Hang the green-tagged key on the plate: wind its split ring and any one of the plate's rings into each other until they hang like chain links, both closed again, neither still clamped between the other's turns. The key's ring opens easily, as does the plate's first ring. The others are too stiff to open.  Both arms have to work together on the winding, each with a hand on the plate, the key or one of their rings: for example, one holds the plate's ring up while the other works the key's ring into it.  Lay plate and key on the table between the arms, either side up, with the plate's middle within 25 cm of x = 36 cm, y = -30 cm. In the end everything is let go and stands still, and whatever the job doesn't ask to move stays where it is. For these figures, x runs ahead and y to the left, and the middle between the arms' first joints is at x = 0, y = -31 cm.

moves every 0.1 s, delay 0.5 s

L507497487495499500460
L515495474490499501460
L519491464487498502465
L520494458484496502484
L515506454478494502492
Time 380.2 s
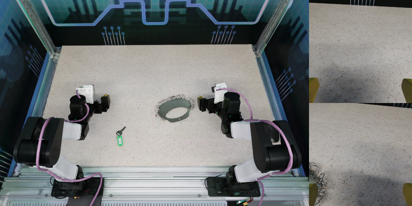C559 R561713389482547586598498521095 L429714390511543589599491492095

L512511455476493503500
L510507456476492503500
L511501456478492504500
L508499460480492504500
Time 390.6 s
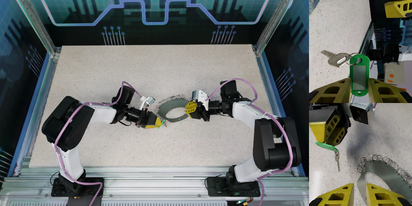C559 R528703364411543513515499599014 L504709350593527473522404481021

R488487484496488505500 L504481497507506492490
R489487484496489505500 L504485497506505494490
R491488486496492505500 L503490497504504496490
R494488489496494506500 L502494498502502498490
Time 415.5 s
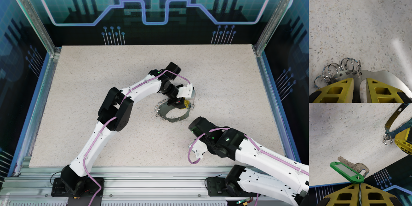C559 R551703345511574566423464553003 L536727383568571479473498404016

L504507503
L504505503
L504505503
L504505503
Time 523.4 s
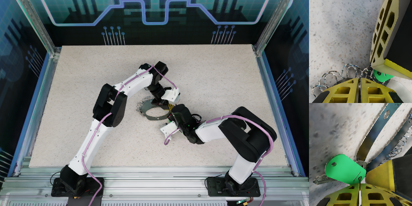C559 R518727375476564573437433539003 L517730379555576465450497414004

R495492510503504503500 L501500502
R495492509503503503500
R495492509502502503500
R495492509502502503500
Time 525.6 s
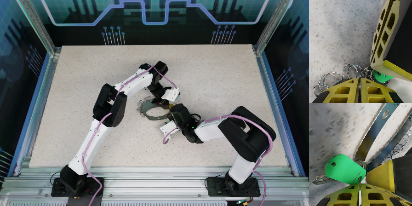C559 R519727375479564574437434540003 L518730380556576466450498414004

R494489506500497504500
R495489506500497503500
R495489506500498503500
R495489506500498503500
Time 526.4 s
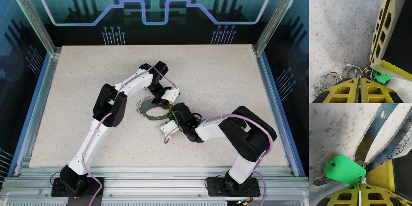C559 R519728375476566572438433541003 L518730380555576467450498414004

R495489506501498503500
R495489506501498503500
R495489506501498503500
R494488507501498504500 L500500499498501501500
R494488507502498504500 L500500499497501503500
R494487508502498505500 L500500499496500504500
R495490507502498505500 L501503498494500504500
R495493505501497505500 L502507495492501504500
R495494504501497505500 L502509493491501504500
R494495503500496505500 L501510492492501503500
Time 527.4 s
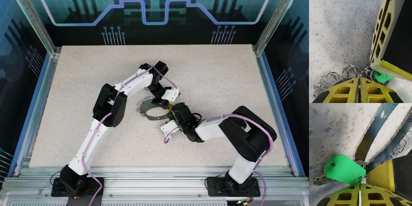C559 R518727376476565572439432541003 L517730380555577467450498413004

R493496501500496504500 L500512490493500503500
R493497500500496504500 L500512490493500502500
R493497500500496504500 L500512490493501502500
R493497501500496504500 L500512490493501502500
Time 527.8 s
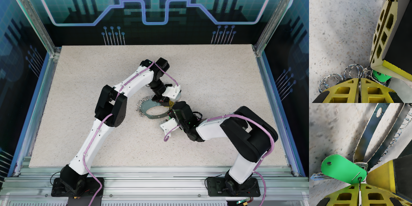C559 R519725378475562574441430540003 L518727382552579467450497413004

R493497500500496504500 L500512490493501502500
R493497500500496504500 L500512490493500502500
R493497500500496504500 L500513490493500501500
R493498500500496503500 L500513490493501501500
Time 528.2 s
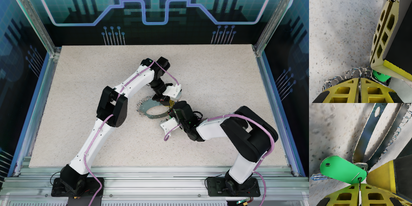C559 R519725378475562574441429540003 L518727383551579467450496413004

R493497500500496503500 L500513490493501501500
R493497500500496504500 L500513490493501501500
R493497500500496504500 L501513490493500501500
R493497500500496504500 L501513490493500501500
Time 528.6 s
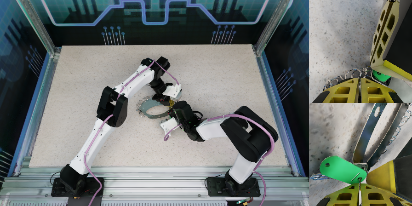C559 R519725378475562574442429539003 L518727383551579467450496413004

R494499499500496504500 L500508493493501501500
R495500498500496503500 L500505495493501501500
R496501498499496503500 L500502497493501501500
R496504495499496503500 L500505494493500501500
R495506493498495502500 L500508491494500500500
R494509490498495502500 L499511489493500500500
R494508491498495502500 L500511490495500500500
R496503496 L501505495
R497501498 L502503497
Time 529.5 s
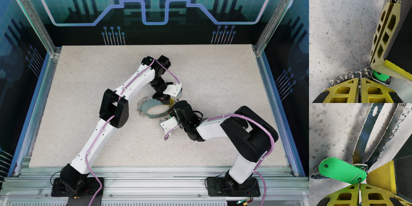C559 R519724379475560576443428539003 L518726384550580466450495414004

R497499500502500502500 L502501499502500500514
R498499502 L503500501502500500506
R498499502 L503501503503500500500
R493496501501498503500 L500506510505499501500
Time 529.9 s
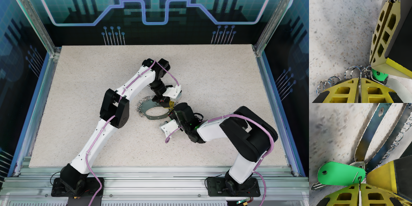C559 R518727376472563572441429539003 L517729380549577460450488414004

R492496500501497504500 L499507511506499501500
R491496500501497504500 L499507512506499501500
R492496500501497504500 L500507512506499501500
R491496501501497504500 L500507512506499501500
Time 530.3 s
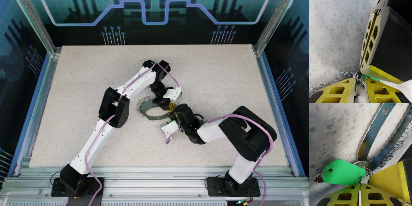C559 R519728375474563573441430540003 L518728377550575457449486415012

R492495501501497504500 L500507511506499501500
R493495501501498504500 L499506510506500501500
R493495500501498503500 L499506509506500501500
R493495500501498503500 L499506508505500501500
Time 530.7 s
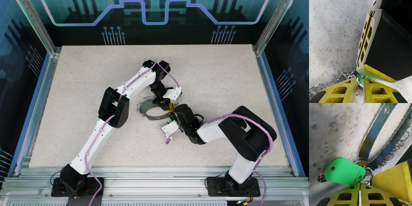C559 R520728376475563573441430540003 L518728376550575457449485415010

R494496500501498503500 L499506508505500500500
R495496500 L500506508505500500500
R496496500 L500506508504500500500
R497496501 L501506508504500500500
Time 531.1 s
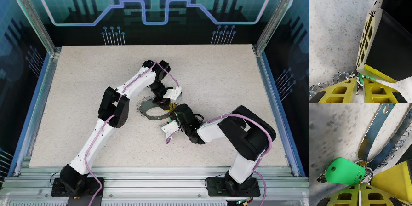C559 R520728376474563573441429540003 L518728377550575457449486415010

R498497501 L501505507504500500500
R499498501 L501505506
L500504504
L499503502
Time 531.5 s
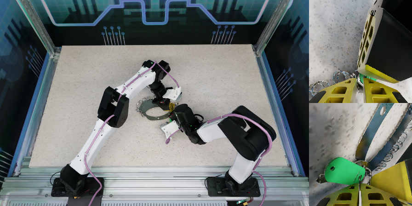C559 R519728376473562573442429539003 L517728377550576458450486415010

L499503500
L499503500
R501501499 L499503500
L499503500
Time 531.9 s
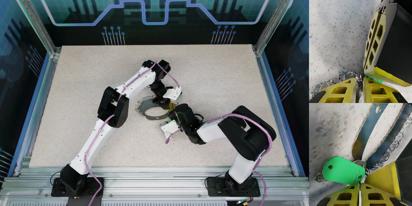C559 R518727376471561574443427538003 L518728379550577461449489414010

L499502500
L499502500
R502501500
R502501500
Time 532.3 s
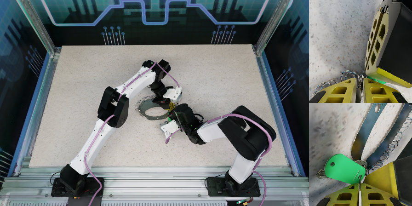C559 R518727376471561574443427538003 L518729379550577461449490414010

R502501500
hold
hold
hold
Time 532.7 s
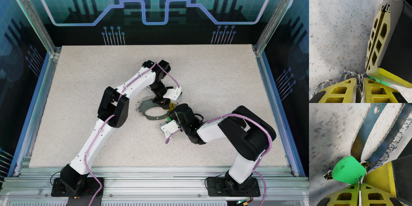C559 R518727376471561574443427538003 L518729379550577461449490414010

L495499502498496496500
L492498504496492491500
L493497505497492491500
R502498501 L494494509499489486505
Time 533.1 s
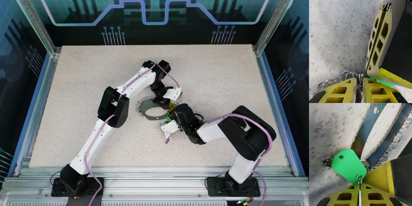C559 R518727376471561574443427538003 L518729379550578461449490414010

R503498502 L494494510500486484505
R503498502 L494493509500489486500
R505498503502503499500 L497494511502487485500
R506498503501503498500 L498495511504486482500
R504499503 L496495510505483480500
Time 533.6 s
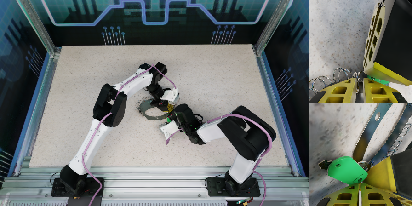C559 R517727375469562572443427538003 L516730377555574462453490412010

R503498503 L498494511505482478500
R501498502 L504490516506487482500
R501503498 L505488524508491488500
R500505496497498499500 L504489527508494492500
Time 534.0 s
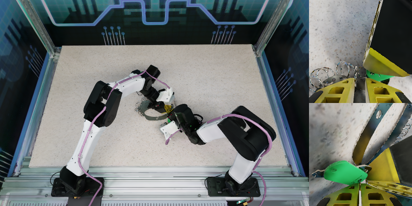C559 R517727375469562572442428538003 L514730377568567470463496407014

R499506495497498499500 L501490523507495494500
R499507495497498499500 L499492520506496495500
R498507494497497499500 L498492519506497496500
R498506494497498499500 L500492516506498496500
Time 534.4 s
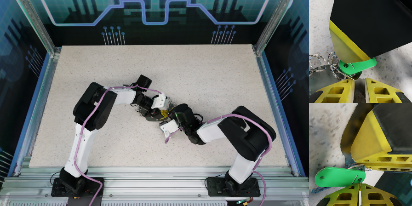C559 R518726377471559575444426537003 L512732373580556479475499403014

R498506494497498499500 L500493515506498497500
R498507494497498499500 L500493513505498497500
R498506494497497499500 L500495509504499498500
R496505495497497500500 L501496505
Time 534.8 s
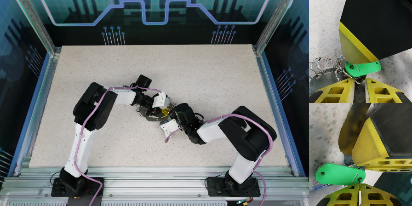C559 R518725377472559576444426537003 L514731375582554482478501403014

R497503497 L502498500
L500500497
L500501497
L500500497
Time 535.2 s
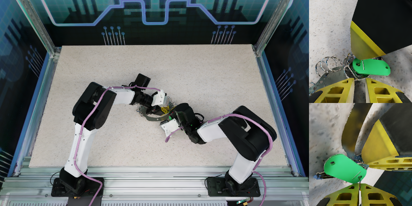C559 R519726377473560576444427538003 L513730378584553485479505402014

L500501497
R501499501 L500501497
L499502497
R501499501 L499502497
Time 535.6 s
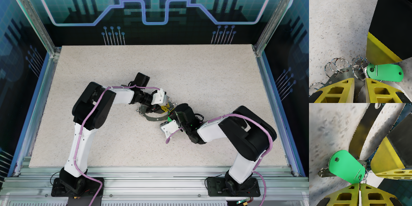C559 R518727376471562573443428539003 L513729379585552487480508402014

L499502498
hold
hold
hold
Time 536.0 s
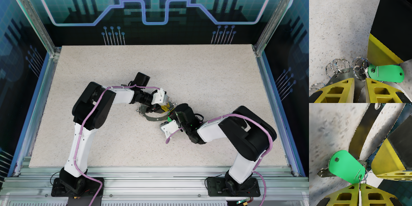C559 R518727376471562573443428538003 L514729380585552487480508402014

hold
R501498498501497498500 L500498501495498505500
R502498495500494496500 L501496502489496510500
R503498492500491495500 L501496503485494514500
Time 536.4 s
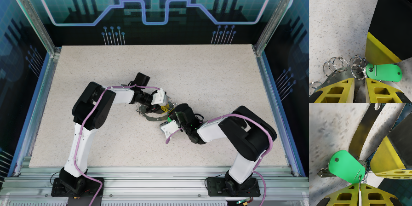C559 R518727376470562573443428538003 L513729379584552486480506402014

R504498489499489494500 L499501499481492517500
R505501485498488493500 L497511493477492520500
R506504484496487492500 L495519489474491522500
R507507487495491493500 L494526488473491523500
R507509490495494494500 L492532487471491525500
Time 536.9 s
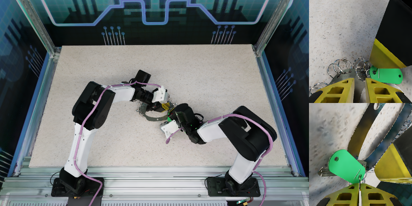C559 R518726376470561573441428536003 L514726381583554486481503402014

R507511491495496496500 L491534486471491525500
R507510492496497497500 L492532486471491525500
R507509493496498497500 L491531484471491525500
R507508494496498497500 L491530484471491525500
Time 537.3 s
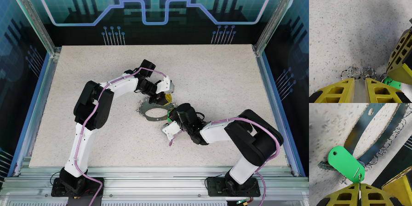C559 R517723374465560572435429528003 L516719385577562484488490401014

R506506495497499498500 L491531481476493520500
R504504496 L490532478481495516500
R501503497 L491532477485497512500
L495532482489498509500
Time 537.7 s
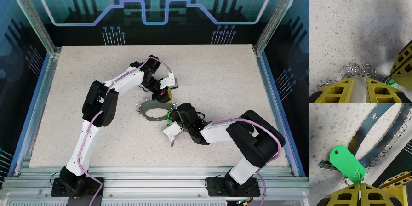C559 R517724373464562570433431527003 L517720386568570477499470404014

L497532484491499508500
L498534485491499508500
L497533486492499507500
L496533487492499507500
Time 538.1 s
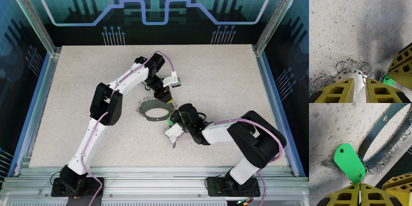C559 R519725371465565568431433528003 L516722385560574471508457410014

L495533488492499507500
L495531490493499506500
L496530490493499506500
L496530490493499506500
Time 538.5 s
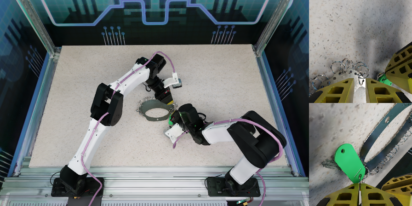C559 R519726371465565567431433528003 L517722384559574470510456411014

L496527492494500505500
L498519494496500504500
L499508498
hold
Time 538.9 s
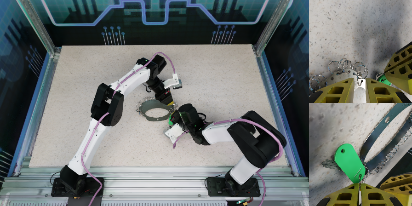C559 R519726371465565567431433528003 L517723383559575469510455411014

L500497500
L500497500
L500497500
L499498500
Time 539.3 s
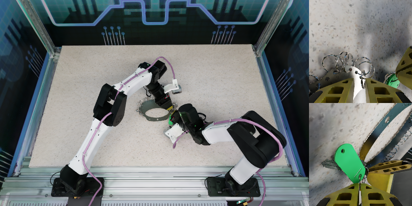C559 R519726371465565567431433528003 L516731381555576464513450414014

L500497500
L500497500
L500498500
L500498500
